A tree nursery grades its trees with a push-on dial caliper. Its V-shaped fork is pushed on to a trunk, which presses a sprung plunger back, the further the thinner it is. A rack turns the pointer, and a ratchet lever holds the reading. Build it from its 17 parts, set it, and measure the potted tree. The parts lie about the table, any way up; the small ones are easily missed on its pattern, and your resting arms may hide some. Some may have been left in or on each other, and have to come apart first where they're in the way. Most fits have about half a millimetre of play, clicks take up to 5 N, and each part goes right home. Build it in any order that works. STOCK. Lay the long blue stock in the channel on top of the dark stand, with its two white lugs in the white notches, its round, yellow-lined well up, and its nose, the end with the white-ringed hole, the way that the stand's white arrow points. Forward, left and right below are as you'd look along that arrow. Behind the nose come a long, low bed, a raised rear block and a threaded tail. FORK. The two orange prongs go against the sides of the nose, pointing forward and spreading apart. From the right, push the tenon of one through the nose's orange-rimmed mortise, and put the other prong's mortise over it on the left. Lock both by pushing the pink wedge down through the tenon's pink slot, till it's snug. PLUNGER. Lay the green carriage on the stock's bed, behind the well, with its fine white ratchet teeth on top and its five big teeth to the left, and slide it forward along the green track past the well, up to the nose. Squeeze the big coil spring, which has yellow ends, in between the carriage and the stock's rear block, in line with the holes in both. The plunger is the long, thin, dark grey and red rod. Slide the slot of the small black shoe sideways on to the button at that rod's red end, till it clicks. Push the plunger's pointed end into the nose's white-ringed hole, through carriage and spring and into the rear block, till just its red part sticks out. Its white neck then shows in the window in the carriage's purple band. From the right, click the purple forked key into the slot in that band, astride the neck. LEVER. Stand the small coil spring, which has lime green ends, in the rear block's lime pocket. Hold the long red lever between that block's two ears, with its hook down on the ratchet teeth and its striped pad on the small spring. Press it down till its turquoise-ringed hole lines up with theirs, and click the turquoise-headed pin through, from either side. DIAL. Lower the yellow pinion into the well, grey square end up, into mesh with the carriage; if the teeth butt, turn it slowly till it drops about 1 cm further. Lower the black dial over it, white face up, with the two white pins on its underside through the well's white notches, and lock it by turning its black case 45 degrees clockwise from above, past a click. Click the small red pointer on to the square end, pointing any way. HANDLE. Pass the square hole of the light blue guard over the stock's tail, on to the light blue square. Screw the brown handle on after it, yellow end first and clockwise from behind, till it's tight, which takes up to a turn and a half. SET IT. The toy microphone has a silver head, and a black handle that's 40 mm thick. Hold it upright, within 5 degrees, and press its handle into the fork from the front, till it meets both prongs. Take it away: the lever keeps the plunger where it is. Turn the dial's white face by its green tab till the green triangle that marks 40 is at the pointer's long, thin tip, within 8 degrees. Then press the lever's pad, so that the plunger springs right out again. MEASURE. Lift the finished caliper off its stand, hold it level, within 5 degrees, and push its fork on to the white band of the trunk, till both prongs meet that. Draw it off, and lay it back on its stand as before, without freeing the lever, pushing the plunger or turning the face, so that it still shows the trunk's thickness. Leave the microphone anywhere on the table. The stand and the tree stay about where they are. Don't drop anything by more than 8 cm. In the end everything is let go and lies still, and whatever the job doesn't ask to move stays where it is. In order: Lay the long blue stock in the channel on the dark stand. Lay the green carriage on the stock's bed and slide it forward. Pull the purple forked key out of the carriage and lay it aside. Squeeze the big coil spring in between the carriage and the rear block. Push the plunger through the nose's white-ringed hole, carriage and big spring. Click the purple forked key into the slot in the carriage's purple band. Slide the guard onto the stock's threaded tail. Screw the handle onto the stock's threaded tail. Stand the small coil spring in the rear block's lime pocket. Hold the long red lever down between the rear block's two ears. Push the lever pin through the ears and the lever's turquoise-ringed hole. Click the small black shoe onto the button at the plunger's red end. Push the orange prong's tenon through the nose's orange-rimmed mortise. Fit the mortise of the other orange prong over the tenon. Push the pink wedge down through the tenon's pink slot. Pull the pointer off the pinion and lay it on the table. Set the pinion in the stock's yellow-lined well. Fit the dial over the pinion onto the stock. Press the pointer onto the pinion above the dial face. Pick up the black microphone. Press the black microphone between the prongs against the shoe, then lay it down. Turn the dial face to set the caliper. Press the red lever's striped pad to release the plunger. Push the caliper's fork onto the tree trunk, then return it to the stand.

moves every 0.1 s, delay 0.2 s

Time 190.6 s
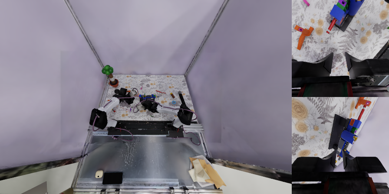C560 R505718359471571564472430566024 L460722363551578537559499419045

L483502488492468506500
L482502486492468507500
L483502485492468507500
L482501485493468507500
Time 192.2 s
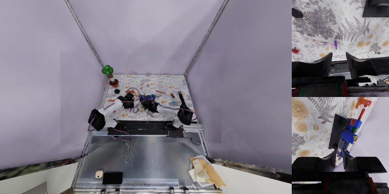C560 R505718359471571564472430566024 L457727344506595531600493502049

L488507506503496507500
L488508505503497507500
L488509506503497507500
L490505507504498506500
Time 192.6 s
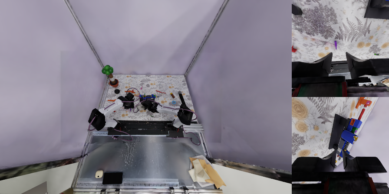C560 R505718359471571564472430566024 L456728343505595530600493505049

L491503508505498506500
L491500508505498506500
L491499508505498506500
L490499508504498506500
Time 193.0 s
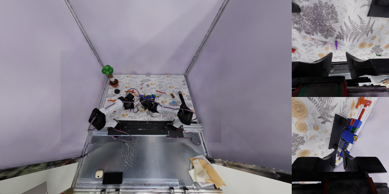C560 R505718359471571564472430566024 L456730343504596529600494506049

L490499509504498506500
L491499508504498505500
L493499506503498504500
L495499505502499502500
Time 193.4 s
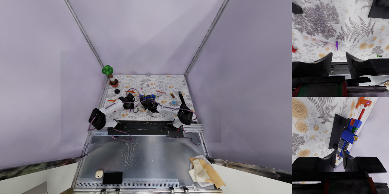C560 R505718359471571564472430566024 L455730344502595530600496506049

L497499503
L499499502
hold
hold
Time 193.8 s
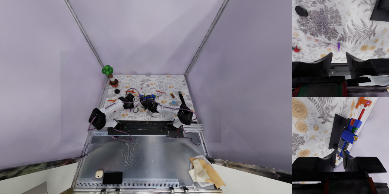C560 R505718359471571564472430566024 L454730345499595532600499507049

L502505506502500499488
L503512511503500498488
L502519510503500499485
L499523506501501500493
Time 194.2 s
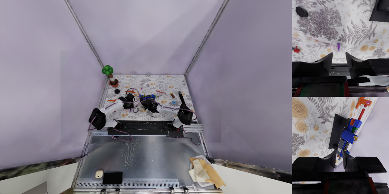C560 R505718359471571564472430566024 L454730345499594533600498507043

L499517503501501501495
L500513504
L500512504
L500512502
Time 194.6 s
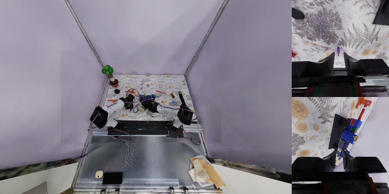C560 R505718359471571564472430566024 L454736347499594534600498508033

L498512499499501501500
L497511499
L496511498498501501500
L496512497498501501500
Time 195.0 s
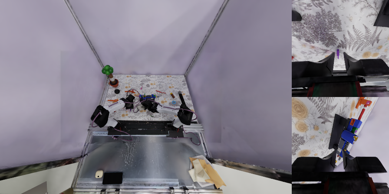C560 R505718359471571564472430566024 L455739348499594535600498508032

L497511496498502501500
L498508496
L498505497
L499504497
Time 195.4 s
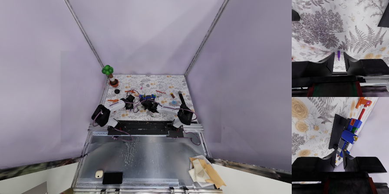C560 R505718359471571564472430566024 L454741348498594534600499509032

L499504497
L498504496
L498504496
L498503496
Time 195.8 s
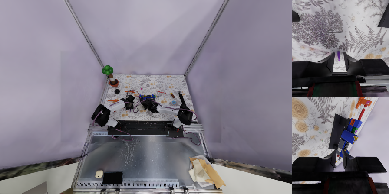C560 R505718359471571564472430566024 L454742348499594535600498508032

L500502497
L501501498
hold
hold
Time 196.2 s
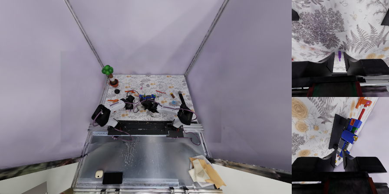C560 R505718359471571564472430566024 L453742348498594534600499507032

hold
L501500499499500500468
L501500499499500500468
L500500499499499500481
L499501499499499501493
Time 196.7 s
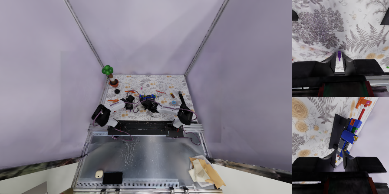C560 R505718359471571564472430566024 L453742348499594534600499507014

L499500499499499501493
L499500499499499501493
hold
L498500499
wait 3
R513493500500502500500 L495493494497500502492
R527487500500504499500 L492486489495500503492
R528486500500504499500 L493485490496500503492
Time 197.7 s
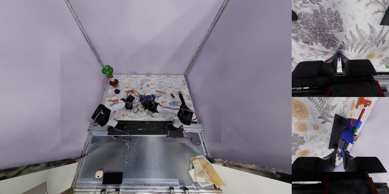C560 R505718359471571564472430566024 L454742348499594533600499507009

R536477499501505501500 L500469498498501501492
R541472499502506502500 L506454507
R550468502503509503500 L513436518504501497492
R553463505504512505500 L516429521505501497492
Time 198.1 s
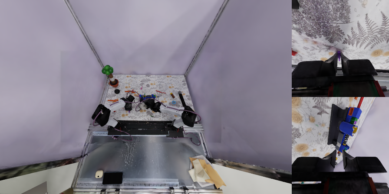C560 R513714360473570566476429566024 L450740343493597524600506507009

R538471506504511505500 L517437522504501497492
R523483505503509503500 L516450521503502498492
R511493504502507502500 L516462520
R506496503501506501500 L511474514
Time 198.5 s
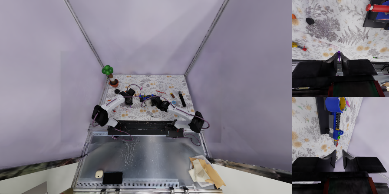C560 R527702362476565572489424564024 L456720351496596529600502507009

R506494505502508503500 L516476520503502498492
R506491507503509504500 L520478525504503498492
R507488510504510506500 L527476534505504497492
R505488509504509505500 L523480528505504497492
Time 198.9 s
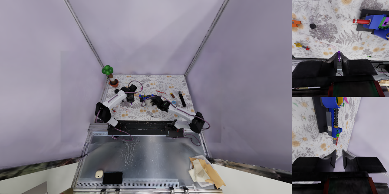C560 R528702363478564574492423564024 L460714357495596528600503507009

R492490513505510506500 L524483528505504497492
R480492516506511508500 L524486528504505498492
R471493520507512509500 L530486536504506498492
R462495520507510510500 L532489538504506498492
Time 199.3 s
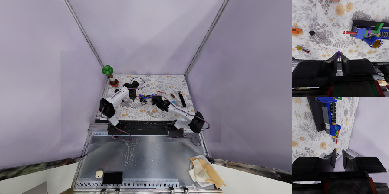C560 R530702365484563576497423563024 L466711366495596528600503507009

R457496519507509509500 L531491534504506498492
R453499519506508508500 L530491532504506498492
R462497515506507507500 L525491525504506497492
R476492510505505507500 L525494527504506497492
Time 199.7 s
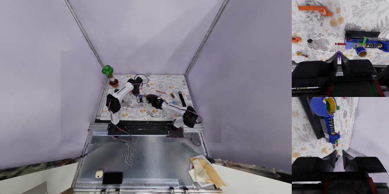C560 R521706370489562578503422562024 L474711377496596529600503505009

R488487506505504507500 L527497528505506497492
R492484504505504507500 L532499534505506496492
R492484504505503506500 L528499529505505496492
R492484504505503506500 L525501523505505496492
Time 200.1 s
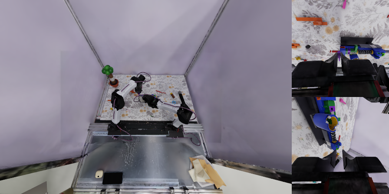C560 R515709372490561578505422562024 L480713386497595530600502504009

R491484504505502506500 L521501517505505496492
R492486503504502505500 L518498514506505496492
R495492501503501503500 L519499514506505496492
R498497500 L519501514506505496492
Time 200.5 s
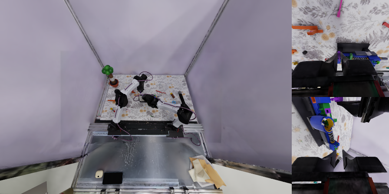C560 R514707373490559580509420559024 L484717393497595530600502503009

L520500514507505496492
L519496513507505495492
R501502499 L517492509507505495492
R501502499 L515491505506504496492
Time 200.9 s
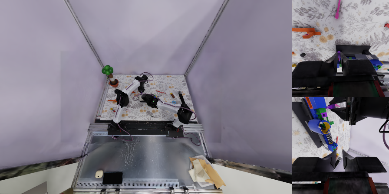C560 R513705373489557582511419557024 L486722394497596529600503503009

R501502499 L513492501506504496492
R501502499 L512494498505504497492
R501502499 L511494497504504497492
L511486501506504496492
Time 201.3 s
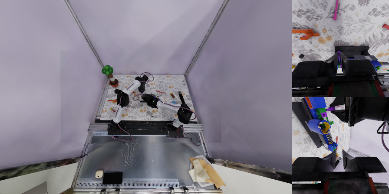C560 R513705373489556582511419557024 L487724394497596529600503502009

L511482504507503495492
L511482505507503495492
L510481504507503495492
L510481504507503495492
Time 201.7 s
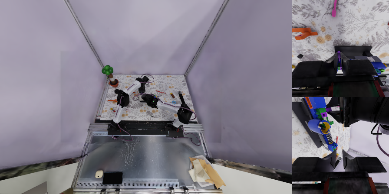C560 R513705373489556582511419557024 L487726393496596528600504501009

L510481504507503495492
L509481504506503496492
L507482504505502496492
L504488503503502498492
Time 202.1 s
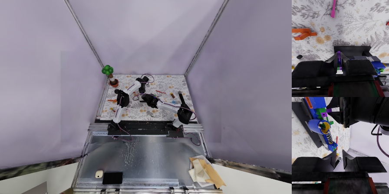C560 R513705373489557582511419557024 L488725393498595530600502500009

L503491502502501498492
L502494501
L501498501
hold
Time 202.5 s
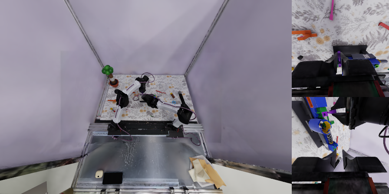C560 R513705373490557582511419558024 L489721394501594533600500499009

hold
hold
L500502501
L499503500
